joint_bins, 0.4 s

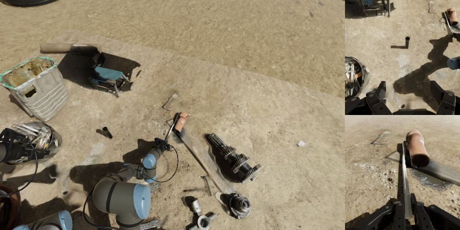R joints -76 -139 -103 21 78 10, 795 -200 26, 79 -2 -62, -3 -100 0, 15. L joints -46 -53 -111 -85 72 41, 373 266 428, 48 0 -88, -1 -100 -1, 87. Camera 328 -442 1171, 52 21 -83, 37 -93 0

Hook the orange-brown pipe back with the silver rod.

131 134 114 135 124 132 0 128 128 128 128 128 128 255
